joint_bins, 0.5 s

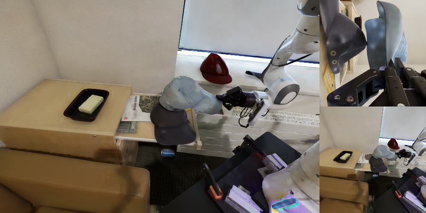R joints -45 55 -12 -114 70 73 -85, 397 -153 106, 49 87 7, -3 -6 100, 10. Camera 76 408 525, 62 -44 -65, -54 -84 6

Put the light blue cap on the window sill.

127 95 127 109 126 119 141 1
